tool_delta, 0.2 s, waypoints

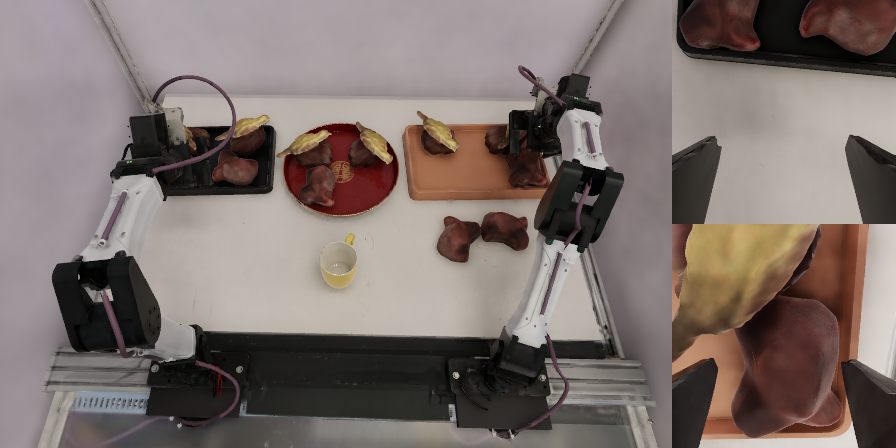R 475 865 703, 0 86 50, 100 1 -1, 86. L -334 771 564, -9 73 68, 99 0 12, 85. Camera 939, -1 87 50, 100 1 0

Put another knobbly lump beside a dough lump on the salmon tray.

R491489453492502523501 L500500500500500500501
